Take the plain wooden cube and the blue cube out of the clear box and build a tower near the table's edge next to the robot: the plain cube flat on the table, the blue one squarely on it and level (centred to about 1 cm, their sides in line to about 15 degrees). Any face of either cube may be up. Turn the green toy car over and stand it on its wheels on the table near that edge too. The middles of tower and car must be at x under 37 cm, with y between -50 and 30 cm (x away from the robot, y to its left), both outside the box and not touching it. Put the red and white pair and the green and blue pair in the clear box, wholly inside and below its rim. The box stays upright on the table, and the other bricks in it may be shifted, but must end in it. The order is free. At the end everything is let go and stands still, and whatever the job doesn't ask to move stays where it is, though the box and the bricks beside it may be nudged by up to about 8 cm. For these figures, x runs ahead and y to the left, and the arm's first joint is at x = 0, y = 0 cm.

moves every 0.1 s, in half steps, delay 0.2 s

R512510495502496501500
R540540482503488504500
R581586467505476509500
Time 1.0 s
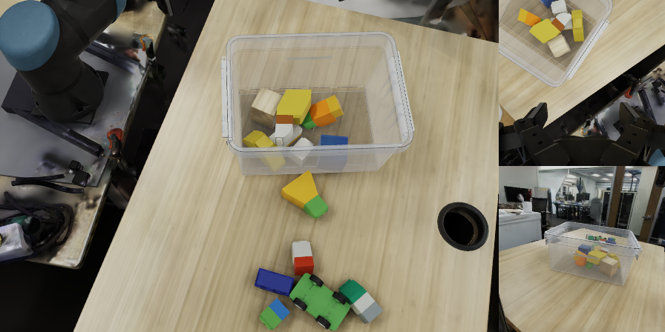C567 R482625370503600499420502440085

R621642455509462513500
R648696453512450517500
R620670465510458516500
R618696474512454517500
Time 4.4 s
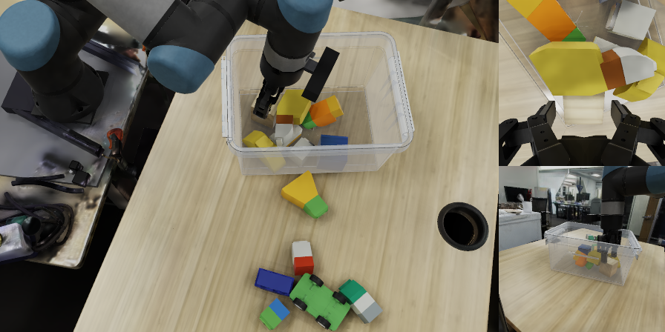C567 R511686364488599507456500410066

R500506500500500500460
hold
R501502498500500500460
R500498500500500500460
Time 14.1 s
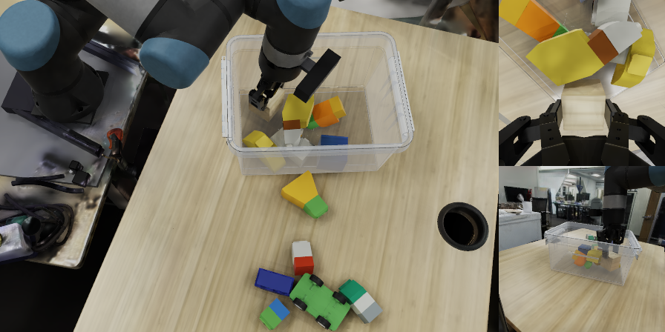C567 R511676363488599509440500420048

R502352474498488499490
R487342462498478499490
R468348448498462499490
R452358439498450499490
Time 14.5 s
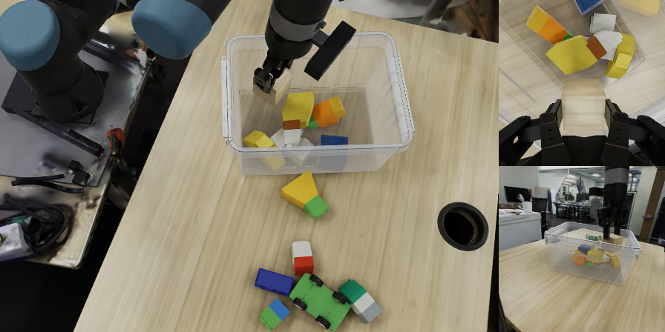C567 R513659361488599509442500418048

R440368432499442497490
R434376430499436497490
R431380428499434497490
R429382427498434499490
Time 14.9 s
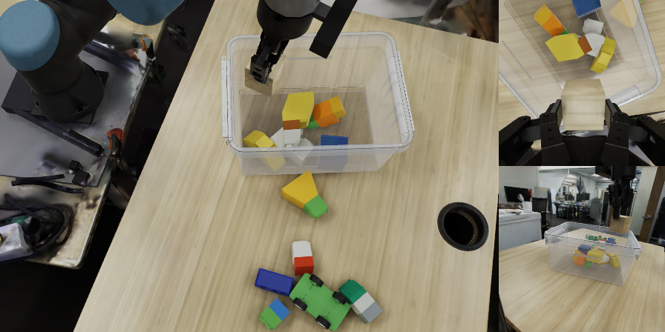C567 R507643355487599506461500408048

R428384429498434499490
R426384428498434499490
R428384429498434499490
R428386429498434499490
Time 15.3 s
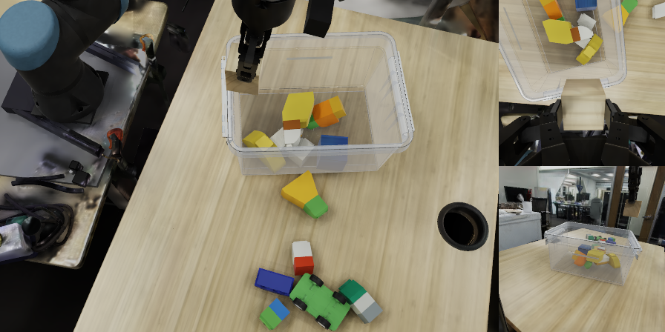C567 R499630346486599502488500401048

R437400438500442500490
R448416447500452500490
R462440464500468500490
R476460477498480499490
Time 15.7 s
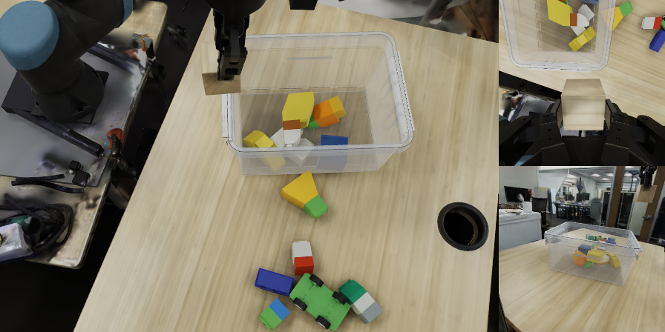C567 R491617339486599499514501401048

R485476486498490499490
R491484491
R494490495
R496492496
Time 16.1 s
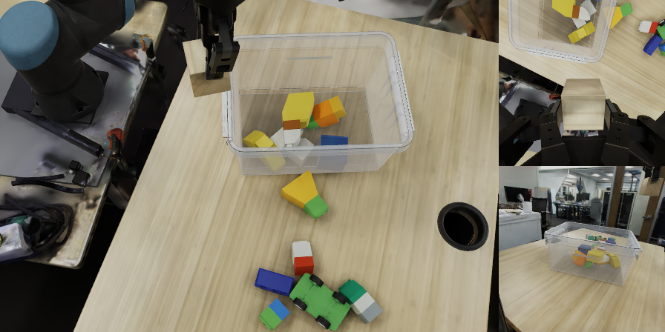C567 R489614336486599497523501403048

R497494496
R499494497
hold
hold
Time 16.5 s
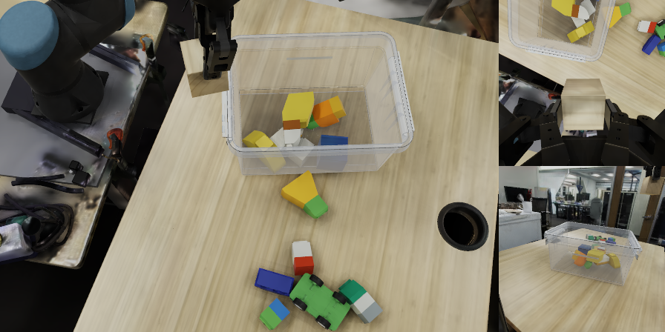C567 R488613336486599497523500403048

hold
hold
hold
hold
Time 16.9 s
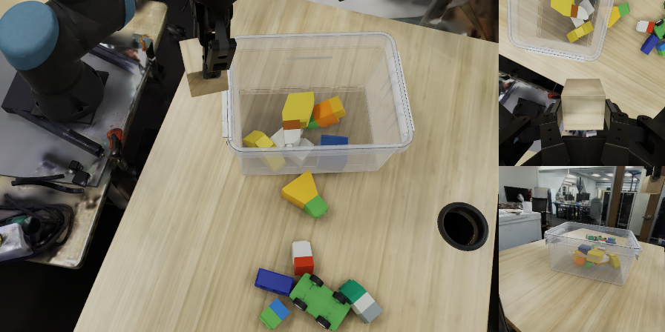C567 R488612335486599497522500403048

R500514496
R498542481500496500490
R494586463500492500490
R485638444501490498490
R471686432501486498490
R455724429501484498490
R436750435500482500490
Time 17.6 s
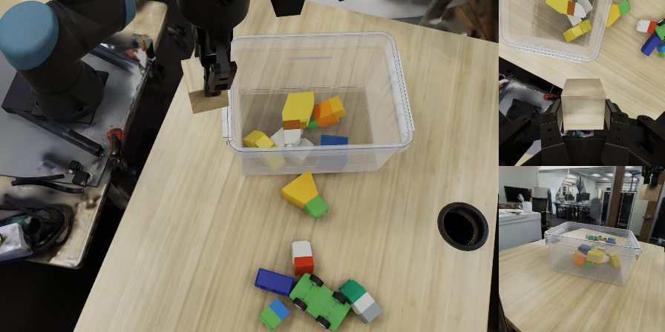C567 R487623331487599496525500403048

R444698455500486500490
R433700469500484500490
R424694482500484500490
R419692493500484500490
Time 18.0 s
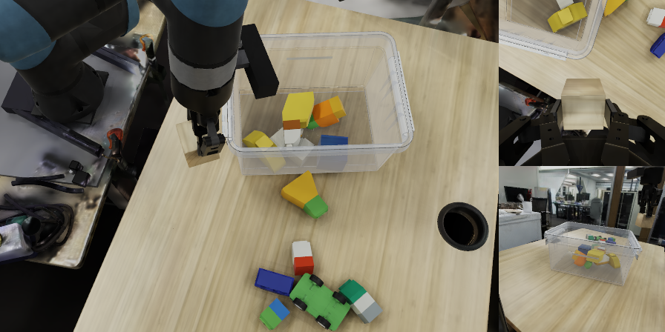C567 R481650323487599496532500405048

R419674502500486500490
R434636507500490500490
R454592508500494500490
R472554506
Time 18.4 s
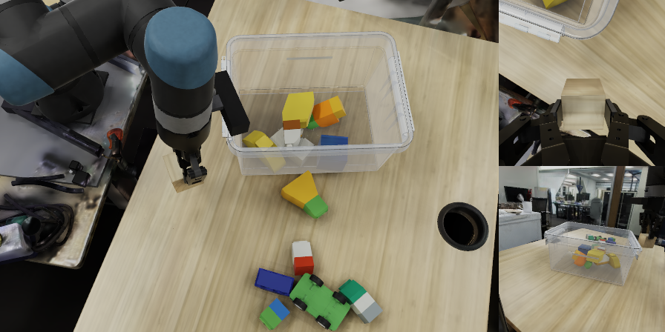C567 R472672322487599495538500407048

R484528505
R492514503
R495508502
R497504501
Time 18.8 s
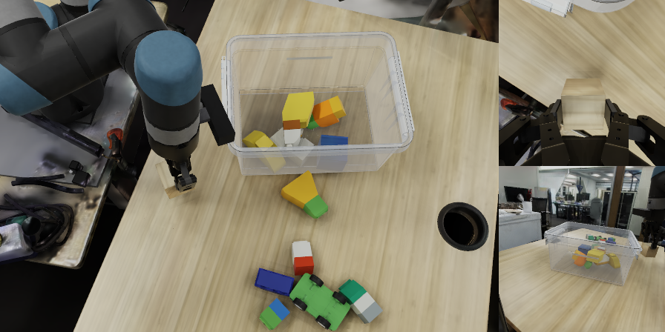C567 R469678323487599495539500408048

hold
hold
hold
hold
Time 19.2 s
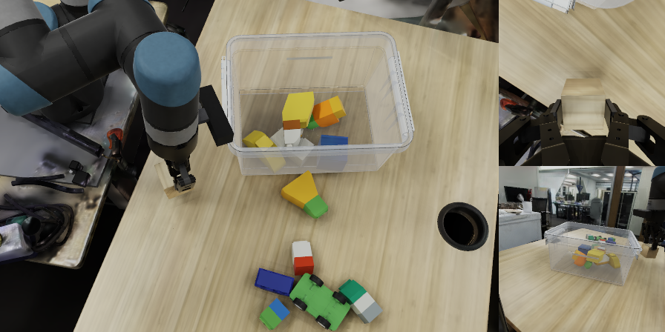C567 R468679323487599495539500408048

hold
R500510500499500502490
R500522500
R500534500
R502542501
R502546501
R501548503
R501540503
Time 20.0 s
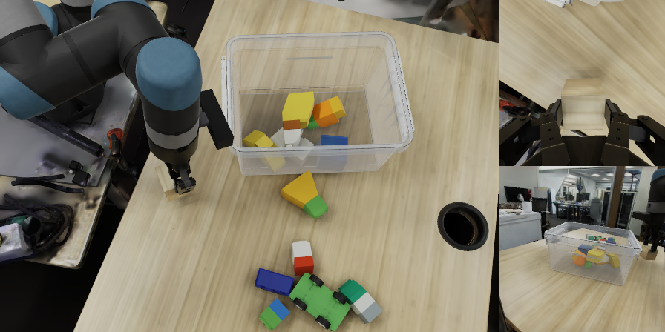C567 R468682323487599494539500408048

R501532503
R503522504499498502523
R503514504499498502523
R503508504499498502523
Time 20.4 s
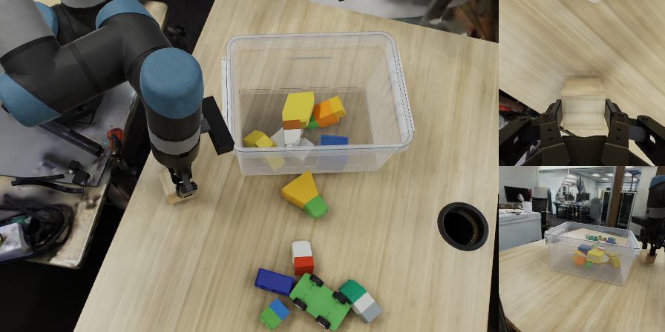C567 R468687323487599494539500408048

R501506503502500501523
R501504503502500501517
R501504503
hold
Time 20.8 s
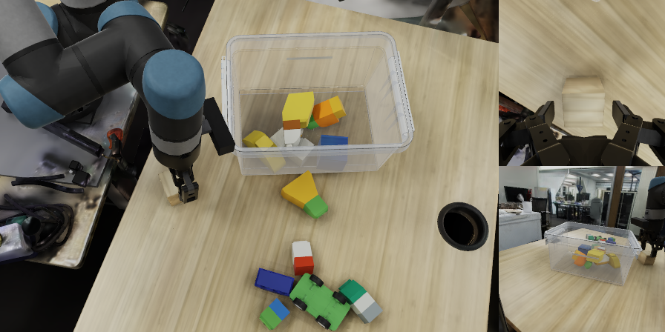C567 R468687323486599494539500408070

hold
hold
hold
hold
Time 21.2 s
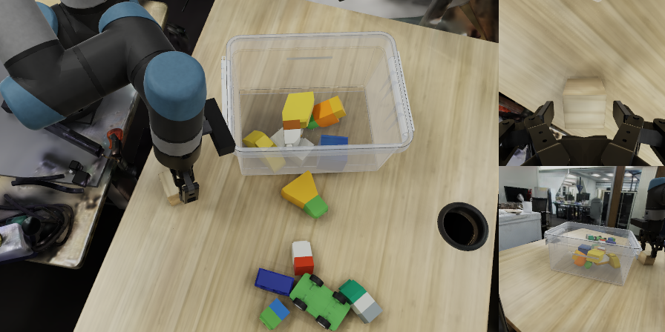C567 R468688323486599495539501408070

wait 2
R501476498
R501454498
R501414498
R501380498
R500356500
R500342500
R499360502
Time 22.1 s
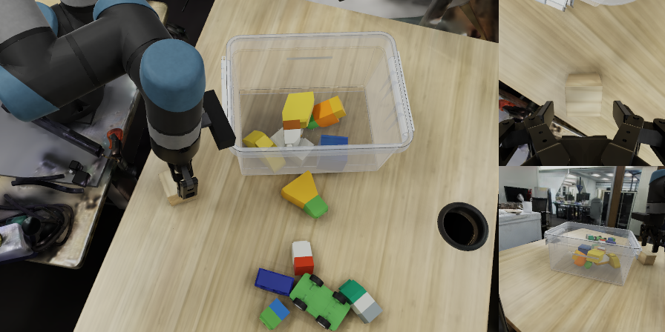C567 R469677323486599495539501408070

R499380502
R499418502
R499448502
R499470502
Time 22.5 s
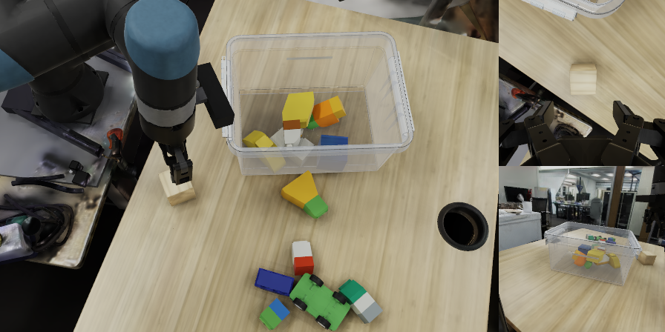C567 R469661323486599495539501408070

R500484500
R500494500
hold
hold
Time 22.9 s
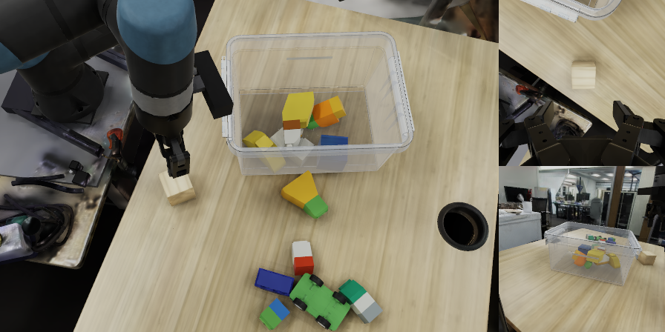C567 R469657323486599495539500408070

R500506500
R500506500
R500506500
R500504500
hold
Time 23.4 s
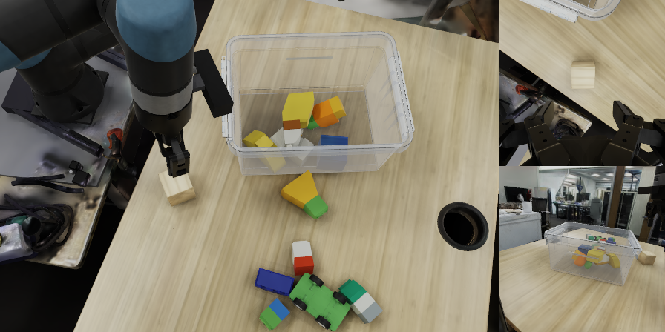C567 R469657323486599494539500408070

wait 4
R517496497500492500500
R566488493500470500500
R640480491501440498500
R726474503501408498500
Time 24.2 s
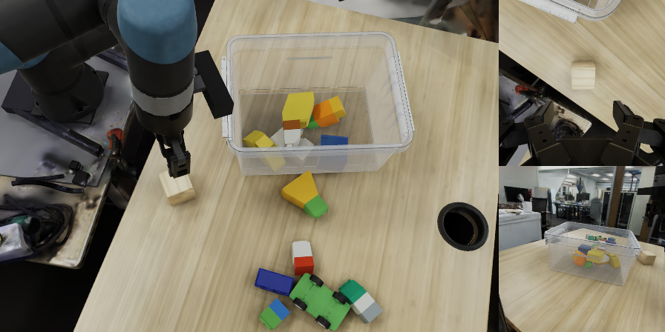C567 R470658323486599494541501409070

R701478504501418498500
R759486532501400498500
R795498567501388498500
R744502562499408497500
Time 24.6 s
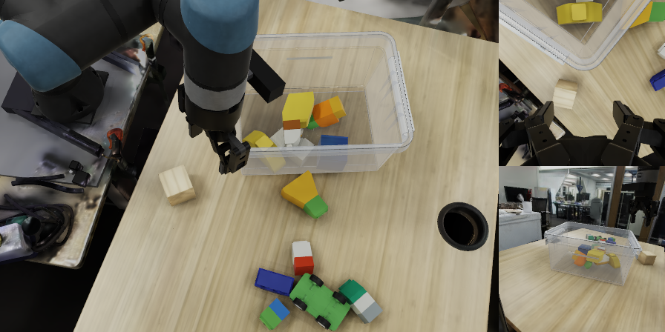C567 R492655323489599491568501427070

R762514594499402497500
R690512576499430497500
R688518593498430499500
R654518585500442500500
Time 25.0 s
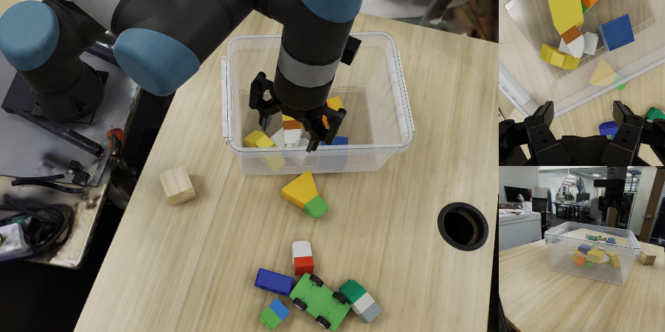C567 R523656331494599488592500460070

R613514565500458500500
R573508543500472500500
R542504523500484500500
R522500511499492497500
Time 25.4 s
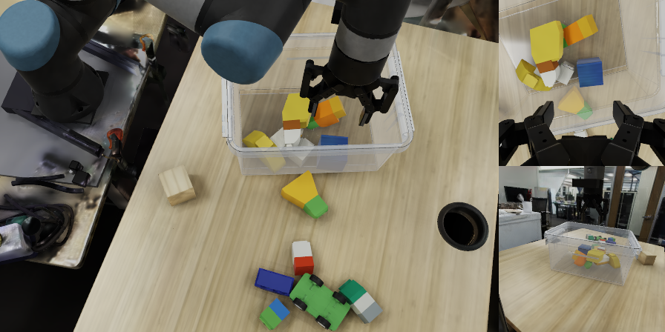C567 R540658340497599487598501481070

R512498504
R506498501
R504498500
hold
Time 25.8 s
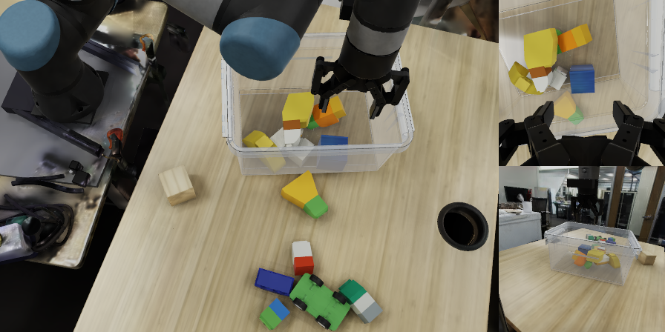C567 R543659342498599486599500484070

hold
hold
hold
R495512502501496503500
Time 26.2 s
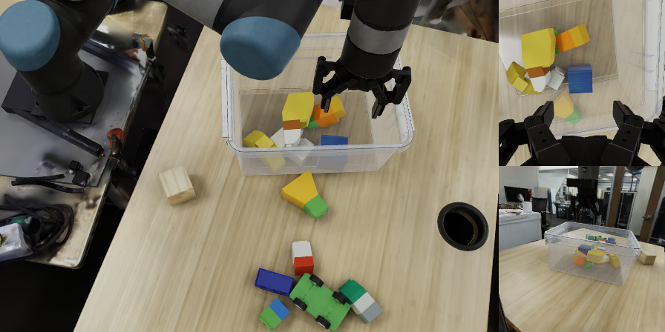C567 R543659342498599486599499485070

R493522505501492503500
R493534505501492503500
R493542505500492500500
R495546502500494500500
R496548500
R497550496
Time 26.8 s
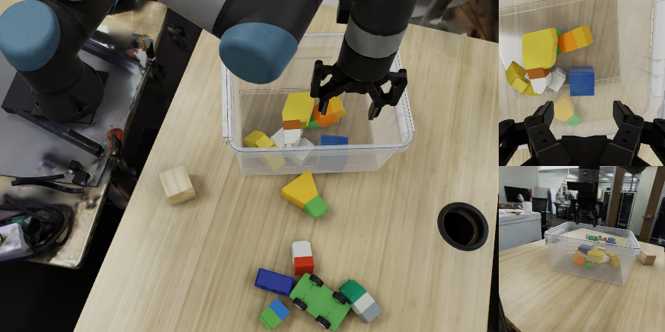C567 R542662342498599486599500488070

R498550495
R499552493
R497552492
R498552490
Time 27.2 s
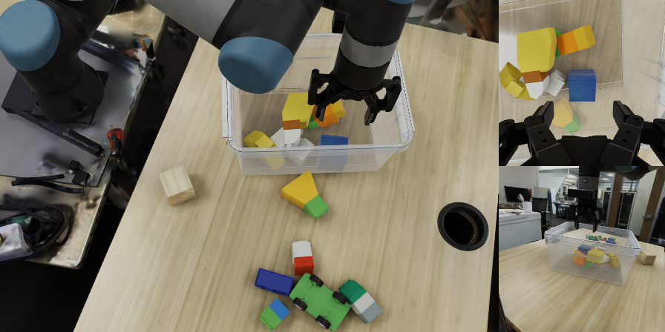C567 R542668342499599486599500489070

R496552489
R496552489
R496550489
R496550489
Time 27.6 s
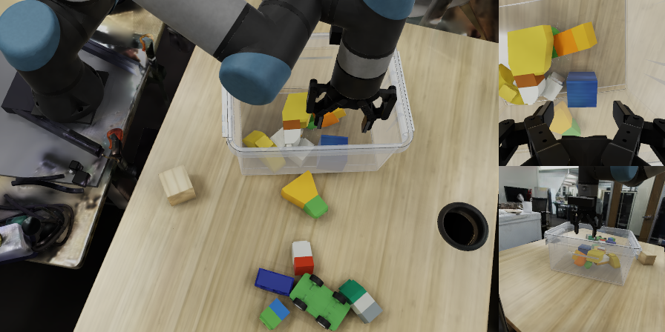C567 R542674342499599486599500489070

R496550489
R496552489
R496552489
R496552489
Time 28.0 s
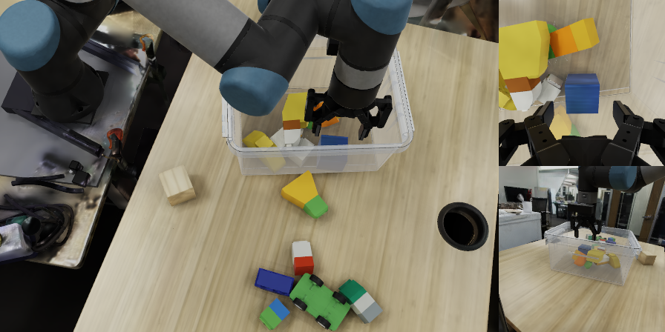C567 R542680341499599486599500489070

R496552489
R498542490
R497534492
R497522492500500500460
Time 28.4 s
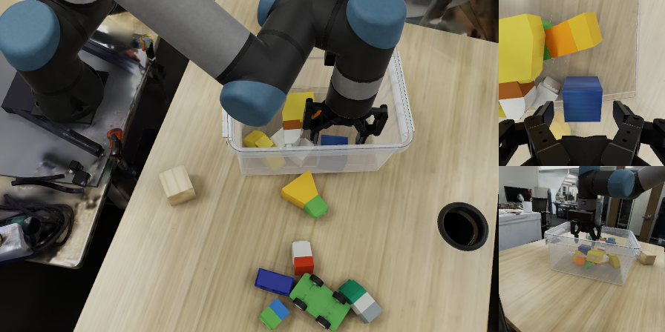C567 R542685340499599486599500489070

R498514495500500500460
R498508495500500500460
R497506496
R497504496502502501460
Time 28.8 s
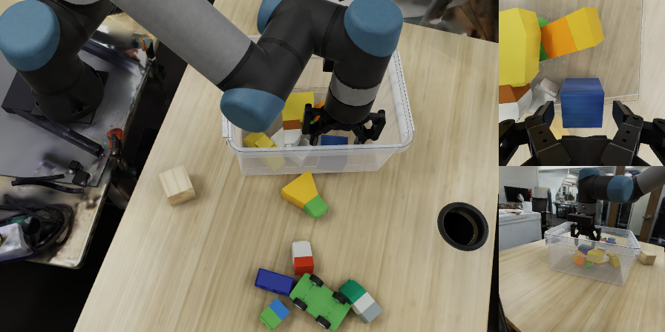C567 R542688340499599486599499490054

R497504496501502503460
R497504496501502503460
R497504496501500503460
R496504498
